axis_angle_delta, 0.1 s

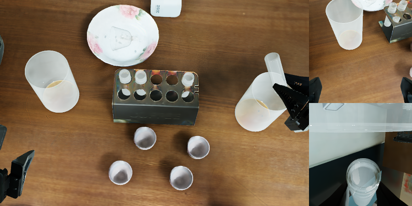R 321 -291 216, 66 74 -12, -75 67 1, 28. L 164 247 235, 72 -26 -64, -33 -94 0, 87. Camera 4 3 856, 38 -4 -92, 1 -100 4

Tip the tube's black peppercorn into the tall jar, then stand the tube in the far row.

right position: 0.2 -0.3 0.1; rotation: 0.52 -0.84 -0.16 0.3; gripper: 2.4
left position: 0.0 0.0 0.0; gripper: 8.8
